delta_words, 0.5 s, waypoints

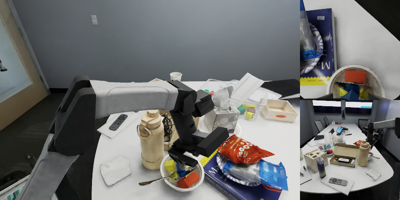R 110 443 337, 32 90 -28, -78 8 -62, 69. Camera 569, -2 52 85, 100 4 0

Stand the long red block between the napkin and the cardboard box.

R right 6 down 63 near 18 tipnear 3 cw 3 tipleft 6 close 1
